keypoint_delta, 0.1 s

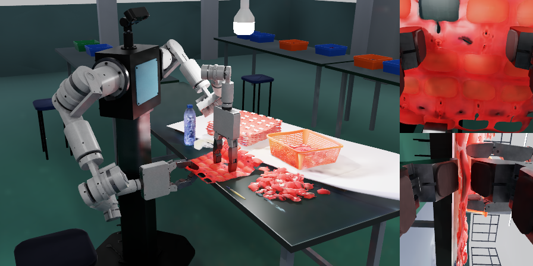R -13 850 1823, 86 0 51, -1 -100 1, 16. L 119 841 1854, -2 100 1, 53 2 -85, 102. Camera 865, 0 34 94, 100 0 0

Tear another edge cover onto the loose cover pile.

R498500500500496501500505501
